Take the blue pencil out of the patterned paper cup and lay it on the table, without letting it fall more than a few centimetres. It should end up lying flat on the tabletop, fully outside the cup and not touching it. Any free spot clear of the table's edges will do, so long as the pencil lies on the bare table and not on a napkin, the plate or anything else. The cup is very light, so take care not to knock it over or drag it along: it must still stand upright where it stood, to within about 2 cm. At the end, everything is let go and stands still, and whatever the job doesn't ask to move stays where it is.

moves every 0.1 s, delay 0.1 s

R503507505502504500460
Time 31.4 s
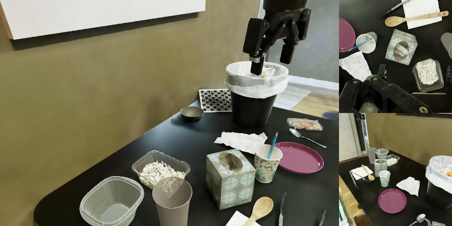C527 R550537363502600510415507448084e656461301

R507514511504508499460
R512525519507514499460
R516533528510518498468
R514530527510517498477
R515531528511518498486
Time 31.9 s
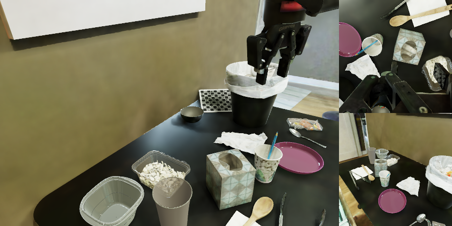C527 R553544366505599513409510459049e655461300

R516531530511519499495
R514526527510516499500
R515529529511517499500
R516531531512519499500
R513526527510516499500
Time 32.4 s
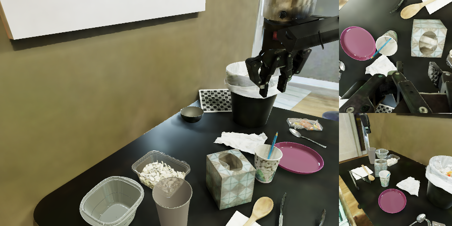C527 R559555376512597522403516484040e650460298

R515529528510517498500
R515530530511518498500
R513526527510516499500
R513529528510517499500
R514531530510518499500
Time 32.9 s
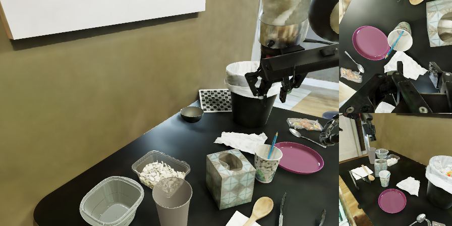C527 R565566384520594528402519507040e643459300

R512527527509515499500
R513530527509516499500
R514532529510518499500
R511528525509516499500
R512531526509516499500
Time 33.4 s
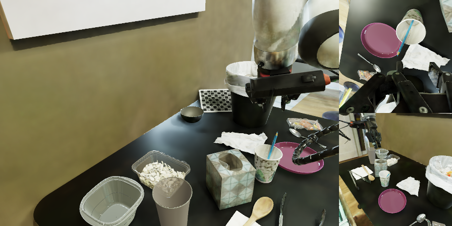C527 R571575392528590533406519528040e635458305

R512533527509518499500
R509528524508515500500
R507531525508516500500
R506533527508518500500
R503529524507516501500
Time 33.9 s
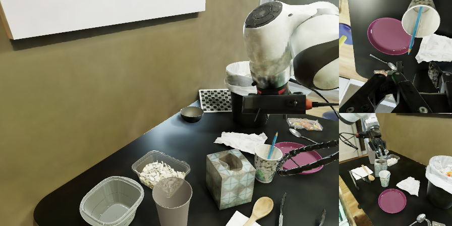C527 R578586401539584537416517551040e627457319

R503530522505516501500
R503527519505515500500
R503524518505514499500
R502522515504512499500
R500516512503509500500
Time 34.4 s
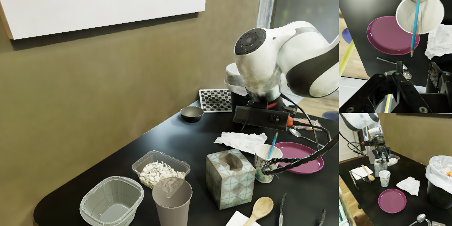C527 R581595407545582536425513565040e624458336

R499513511503508500500
R500510510503507500500
R501509510503506499500
R502509510503505499500
R502509509503505499500
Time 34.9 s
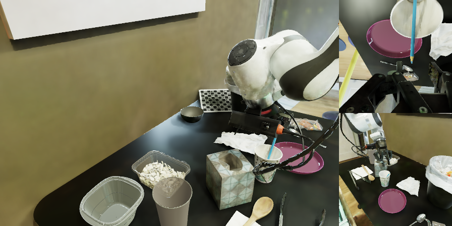C527 R582601409548581534431510572040e623461348

R502509509503505499500
R501507508502504499500
R499505507502503499500
R498502506
R498500505
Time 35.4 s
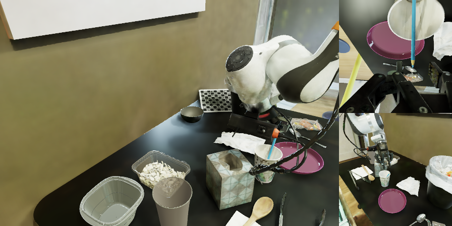C527 R582604410550580533435510575040e623462352

R499498505
R499498505
R500497506
R499498505
R499499503
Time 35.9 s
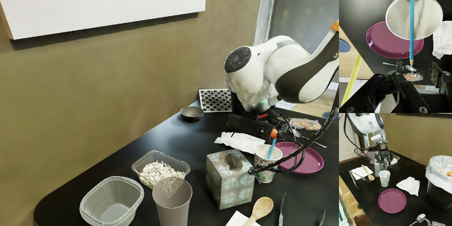C527 R582603410550580534435509576040e623463353

hold
hold
hold
hold
hold
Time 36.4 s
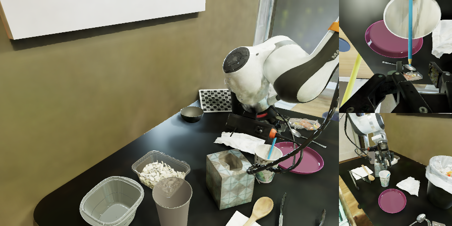C527 R582603411551579534435509576040e623463355

hold
R505509502
R510518503
R510518502
R510522501499502500500
R509522500
R507520500
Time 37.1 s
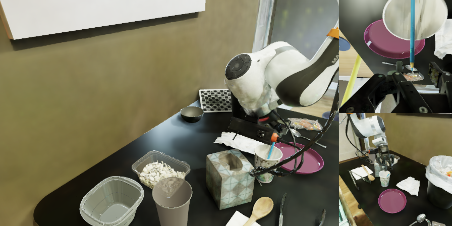C527 R586608413552578534436509576040e622465359

R505518501
R503515501
R502512501
R501511501
R500511501
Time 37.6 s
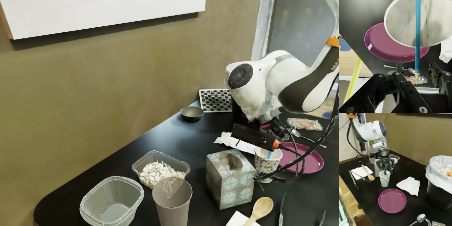C527 R588613413553578534437510577040e622468363

R500511501
R499509501
R498507500
R497505499
R496503499
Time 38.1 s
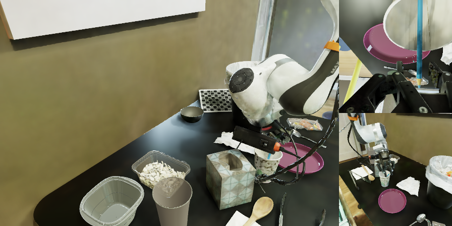C527 R589616414553578534437510577040e622469366

R496502499
R496502499
R497502499
R498502499
hold
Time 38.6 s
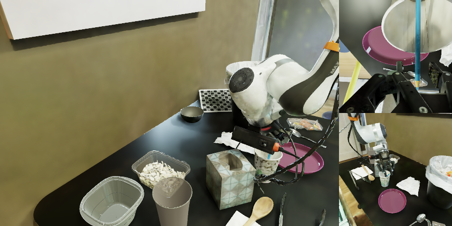C527 R589616414552579533437509577040e622469366

hold
hold
hold
R502499499500500500460
R502499499500500500460
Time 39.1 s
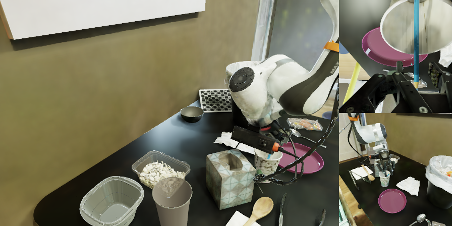C527 R588617414551579533437509577037e622469366

R502499499500500500463
R502499499500500500473
R502499499500500500482
R501499500500500500491
R501499500500500500493
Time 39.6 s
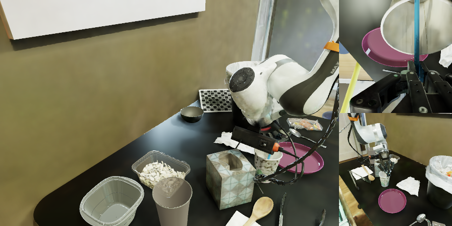C527 R588617414551579533437509577007e622469366

R501499500500500500493
R501499500500500500493
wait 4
R503491502
R504484503
R509469506499502502493
R513457507498503504493
R522447508497507510493
